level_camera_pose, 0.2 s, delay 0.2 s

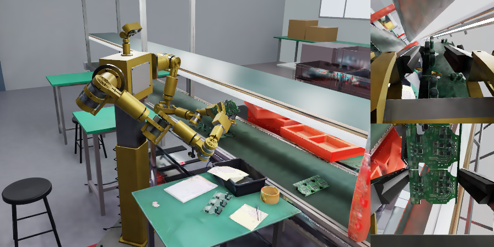R 250 561 1796, 35 -19 92, -57 -82 5, 81. L 248 589 1825, 40 -32 -86, -58 -81 3, 46. Camera 853, 0 34 94, 100 0 0
R562640699535481592443418505081 L562647706540468414442419503046

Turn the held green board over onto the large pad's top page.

R562640699535481592443418505041 L563647709539468414439421501047
